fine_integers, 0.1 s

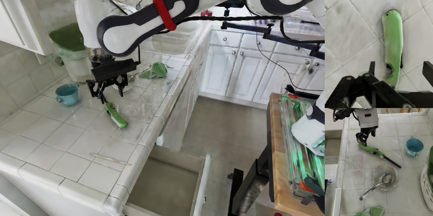R 751 168 100, -1 0 -100, 57 82 0, 74. Camera 370 615 537, 27 -70 -66, -93 -36 0
75088,16789,9963,-9438,-29909,45,7402

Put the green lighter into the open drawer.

75153,16899,9575,-9469,-29915,-6,7428
